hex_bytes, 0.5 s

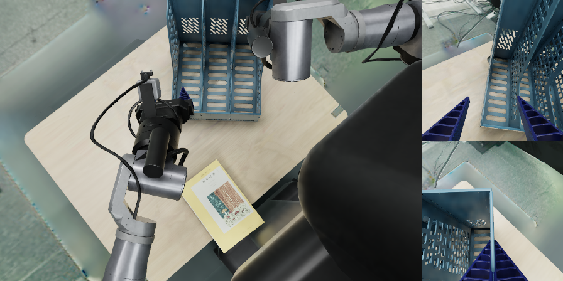R 144 743 426, 2 76 64, 100 0 -4, 3. L -104 781 260, 3 57 82, 99 -15 7, 66. Camera 978, 0 99 17, 100 0 0

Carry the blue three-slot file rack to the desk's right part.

78D8A179466D7FC9DFFFF5588542BE8118194C75BB
